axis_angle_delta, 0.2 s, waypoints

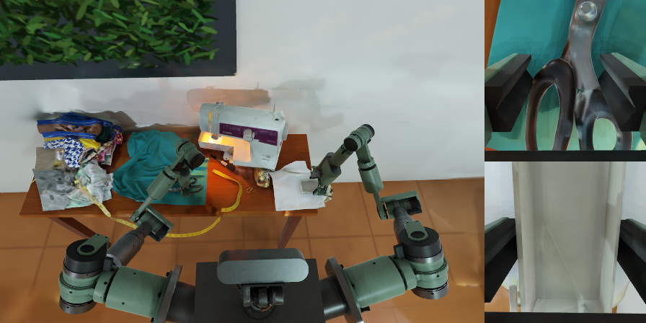R 423 -298 82, -1 17 -98, 100 3 0, 60. L 449 275 31, -7 15 -99, 96 28 -2, 46. Camera -100 42 1231, 49 -3 -87, -4 -100 1

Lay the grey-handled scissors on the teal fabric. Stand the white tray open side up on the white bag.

right position: 0.0 0.0 -0.9; rotation: -0.35 -0.87 -0.34 0.2; gripper: 4.8
left position: 0.0 0.1 -0.8; rotation: 0.93 -0.30 -0.22 0.2; gripper: 3.5
